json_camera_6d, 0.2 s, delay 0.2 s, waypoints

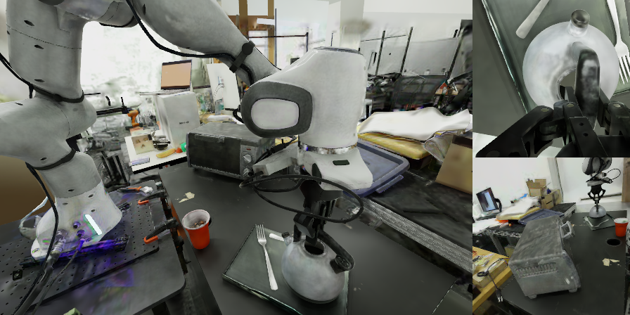R 166 163 413, 8 90 42, 73 -34 59, 21. Camera 485, -8 -90 -42
{"arm": {"position": [0.166, 0.163, 0.413], "rotation": [-0.677, -0.260, 0.689, 0.731, -0.344, 0.589], "gripper": 0.021}}

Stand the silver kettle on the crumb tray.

{"arm": {"position": [0.166, 0.169, 0.414], "rotation": [-0.678, -0.259, 0.687, 0.730, -0.341, 0.592], "gripper": 0.000}}
